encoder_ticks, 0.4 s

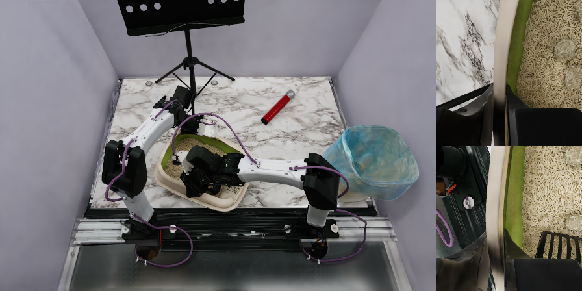R joints 69 104 77 -21 -16 12, 111 149 118, -4 71 -71, 88 -31 -37, 14. L joints -21 100 80 -48 27 84, 367 124 121, 16 -55 -82, -91 25 -34, 12. Camera -161 42 950, 48 0 -88, 0 -100 0
2835,3232,2927,1806,1870,2188,14,1811,3186,2962,1504,2361,3009,12

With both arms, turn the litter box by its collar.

2808,3177,2878,1714,1786,2044,9,1794,3132,2883,1572,2318,2873,7
